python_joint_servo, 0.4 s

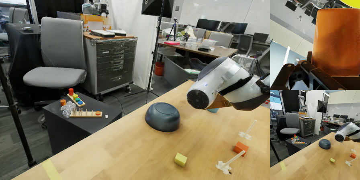R joints 11 48 -24 -103 -95 115 120, 636 -336 202, 20 -98 -4, 81 18 -55, 77. Camera 421 425 435, 63 -63 -46, -67 -74 10
arm.servo_j([0.201, 0.846, -0.418, -1.806, -1.661, 2.003, 2.091])
arm.gripper.move(0.077)

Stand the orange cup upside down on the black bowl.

arm.servo_j([0.229, 0.835, -0.377, -1.787, -1.584, 1.984, 1.642])
arm.gripper.move(0.038)
